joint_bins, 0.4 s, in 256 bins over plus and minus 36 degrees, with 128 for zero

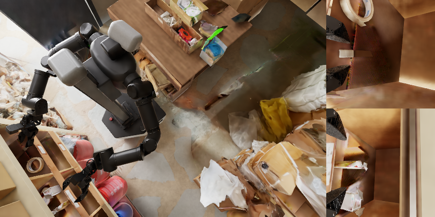R joints 42 -62 124 -94 80 8 36, -702 -402 1108, -96 -14 -26, -14 99 1, 92. L joints 74 14 -91 -50 -96 22 -27, -789 70 1033, -83 -14 -53, -17 99 0, 45. Camera -106 -552 2208, 15 18 -97, 76 -65 0

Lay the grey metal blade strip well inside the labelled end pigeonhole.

128 128 128 128 128 128 128 255 132 179 116 33 109 135 78 255
